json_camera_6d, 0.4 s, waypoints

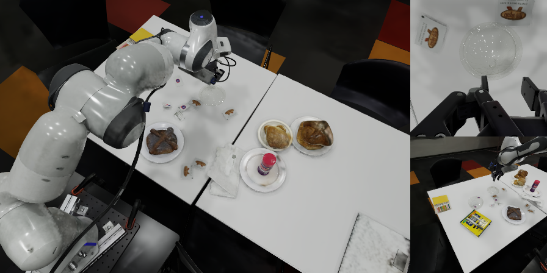R 19 -245 1172, 8 34 94, -81 -52 26, 45. Camera 1072, 1 -45 -89
{"arm": {"position": [0.019, -0.245, 1.172], "rotation": [-0.576, 0.783, -0.233, -0.813, -0.520, 0.261], "gripper": 0.045}}

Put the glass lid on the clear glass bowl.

{"arm": {"position": [0.031, -0.213, 1.246], "rotation": [-0.582, 0.780, -0.229, -0.808, -0.527, 0.263], "gripper": 0.045}}
